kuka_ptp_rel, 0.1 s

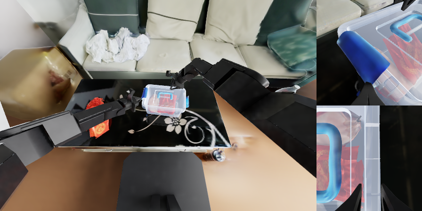R joints -58 5 53 -19 -1 62 9, 681 -62 154, 9 50 -86, 99 -13 3, 24. L joints 32 -39 -71 73 47 -6 5, 585 147 148, 64 -63 -43, -71 -71 -1, 0. Torso joints 140. Base. Camera 217 27 696, 50 1 -86, 0 -100 -1

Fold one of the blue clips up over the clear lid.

R: PTP_REL {A1 0.08, A2 0.10, A3 -0.15, A4 -0.30, A5 -0.17, A6 0.04, A7 0.26}
R: GRIP(0.0)
L: PTP_REL {A1 0.00, A2 -0.02, A3 -0.02, A4 -0.19, A5 0.01, A6 -0.11, A7 0.10}
SET_base({forward 0.0, left 0.0, turn_left 0.04})
